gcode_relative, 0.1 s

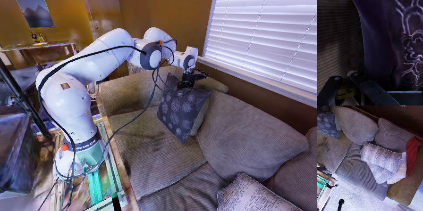R 723 258 329, -7 0 -100, -100 5 7, 73. Camera 91 -479 878, 39 72 -58, 88 -47 0

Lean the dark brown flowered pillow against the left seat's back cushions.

G91 G1 X8.5 Y-0.1 Z-0.9 A0.1 B-1.9 C0.0 S87.5
